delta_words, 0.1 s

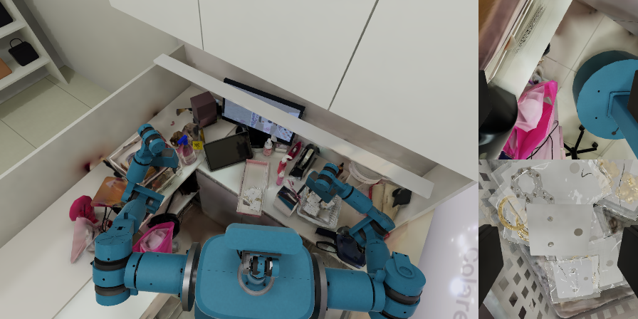R 412 1196 548, 8 100 6, 65 -1 -76, 61. L -309 1057 607, 3 100 3, 99 -3 -11, 72. Camera 1288, 2 85 53, 100 -2 0

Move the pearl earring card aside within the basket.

R down 19 away 2 tipleft 1 close 2 L right 0
